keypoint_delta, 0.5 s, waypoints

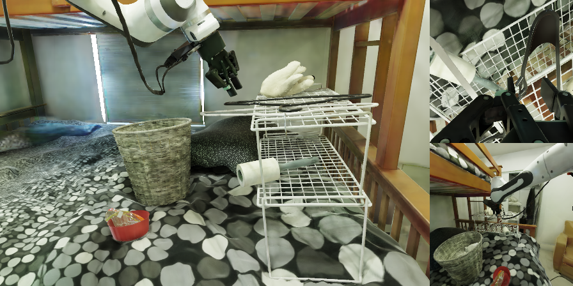R 55 108 857, 49 86 15, 46 -40 79, 36. Camera 506, -1 30 95, 100 2 0

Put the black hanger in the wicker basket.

R529555514499500495502497503
